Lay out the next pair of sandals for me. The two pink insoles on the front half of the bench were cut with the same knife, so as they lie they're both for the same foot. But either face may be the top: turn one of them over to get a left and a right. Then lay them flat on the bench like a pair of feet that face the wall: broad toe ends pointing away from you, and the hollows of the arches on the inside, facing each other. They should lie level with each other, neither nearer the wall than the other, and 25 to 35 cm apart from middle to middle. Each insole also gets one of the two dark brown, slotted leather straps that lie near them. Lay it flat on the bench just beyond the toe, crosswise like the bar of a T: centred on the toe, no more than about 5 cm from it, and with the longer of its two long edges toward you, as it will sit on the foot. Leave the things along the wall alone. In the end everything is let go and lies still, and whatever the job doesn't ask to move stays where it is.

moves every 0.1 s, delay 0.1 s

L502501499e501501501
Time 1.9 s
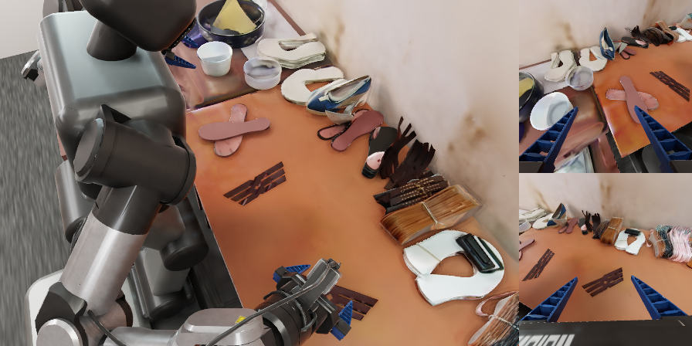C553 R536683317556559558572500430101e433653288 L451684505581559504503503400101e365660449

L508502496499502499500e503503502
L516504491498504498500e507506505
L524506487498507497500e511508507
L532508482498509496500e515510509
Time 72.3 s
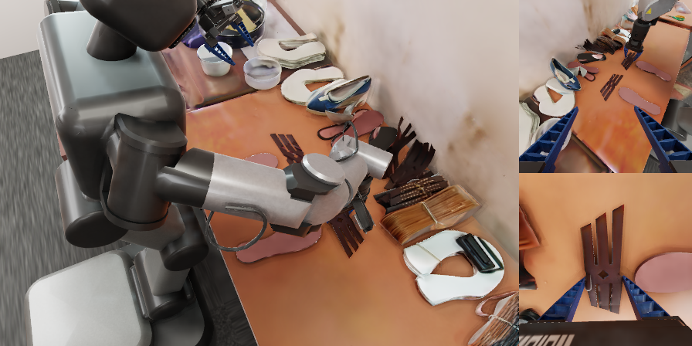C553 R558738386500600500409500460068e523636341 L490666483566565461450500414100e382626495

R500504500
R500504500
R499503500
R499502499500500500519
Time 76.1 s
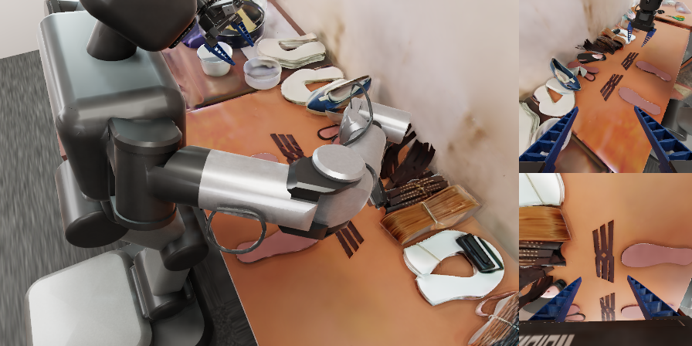C553 R558707386500600501408500460086e527619331 L490666483566565461450500414100e382626495

hold
hold
hold
hold
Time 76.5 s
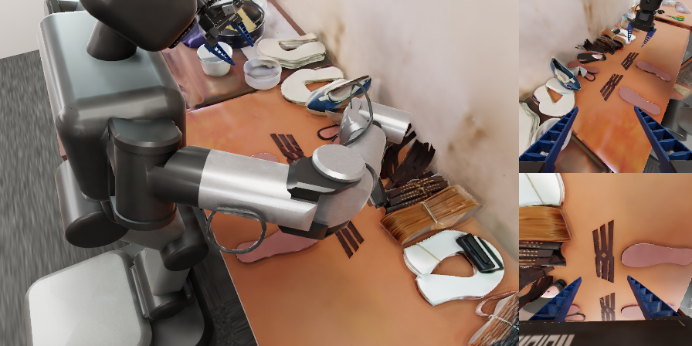C553 R558707386500600501408500460086e527619331 L490666483566565461450500414100e382626495

done
